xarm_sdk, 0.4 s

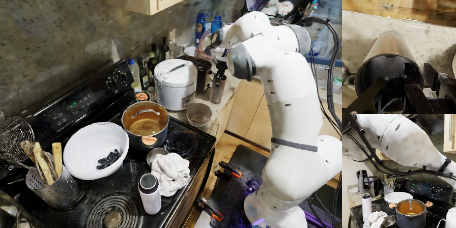R 436 -538 110, 0 0 -100, -14 99 0, 21. Camera 158 415 806, 38 -59 -71, -84 -55 0
arm.set_servo_cartesian([436.0, -537.8, 110.1, 179.8, -0.2, -171.7])
arm.set_gripper_position(229)

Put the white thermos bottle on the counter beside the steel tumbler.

arm.set_servo_cartesian([437.0, -535.2, 156.5, 179.8, -0.2, -171.7])
arm.set_gripper_position(390)
